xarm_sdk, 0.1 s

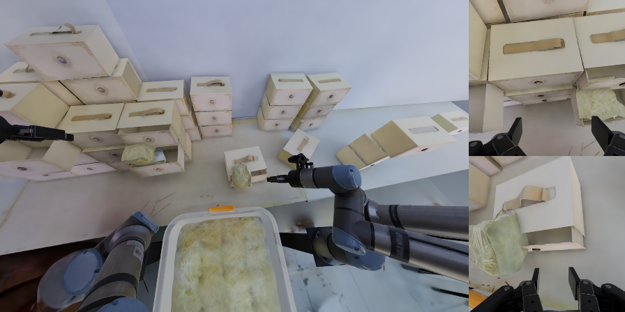R 299 -207 168, 28 48 -83, 15 -88 -46, 42. L 366 541 435, 47 2 -88, 1 -100 -2, 88. Camera 89 17 785, 49 -6 -87, -5 -100 4
right.set_servo_cartesian([298.9, -207.0, 167.8, -151.2, -18.4, -0.3])
right.set_gripper_position(405)
left.set_servo_cartesian([366.2, 541.2, 435.3, -178.6, -28.2, -0.4])
left.set_gripper_position(850)

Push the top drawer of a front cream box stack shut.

right.set_servo_cartesian([299.2, -206.7, 168.0, -151.2, -18.4, -0.3])
right.set_gripper_position(409)
left.set_servo_cartesian([363.8, 546.0, 433.4, -178.6, -28.7, -0.2])
left.set_gripper_position(462)
